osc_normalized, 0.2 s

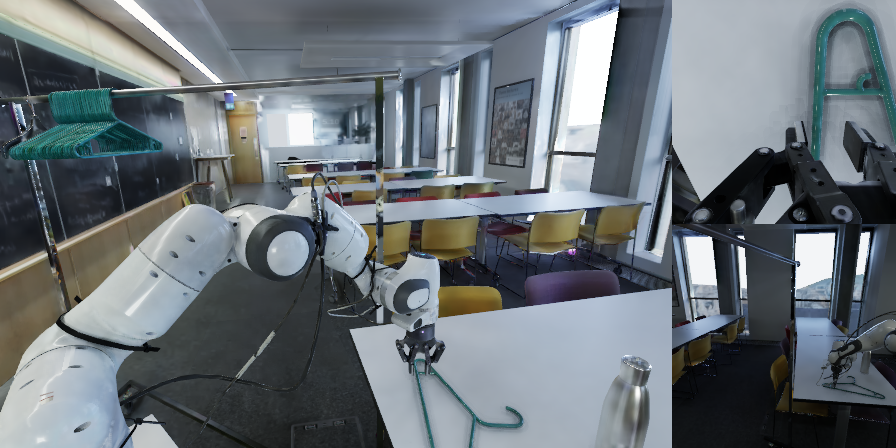R 695 -163 35, -1 0 -100, 60 -80 -1, 35. Camera -33 -526 670, 72 65 -25, 66 -75 -4

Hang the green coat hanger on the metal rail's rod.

[-0.005, 0.004, -0.030, 0.000, 0.000, 0.000, 0.19]
